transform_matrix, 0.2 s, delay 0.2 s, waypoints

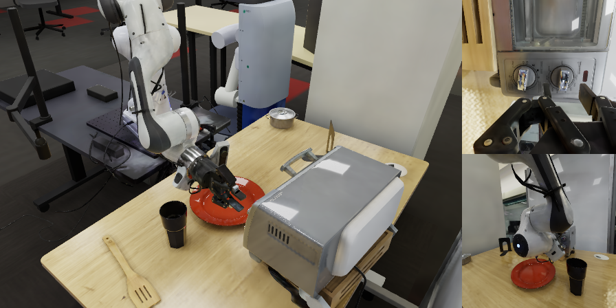R 664 -322 179, 97 -15 -18, 18 -3 98, 42. Camera 1080 -918 808, -50 67 -55, 80 59 -1
matrix: 0.156 0.176 0.972 0.664 0.988 -0.025 -0.154 -0.322 -0.003 0.984 -0.178 0.179; gripper: 0.042

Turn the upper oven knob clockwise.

matrix: 0.153 0.177 0.972 0.665 0.988 -0.029 -0.151 -0.320 0.002 0.984 -0.179 0.180
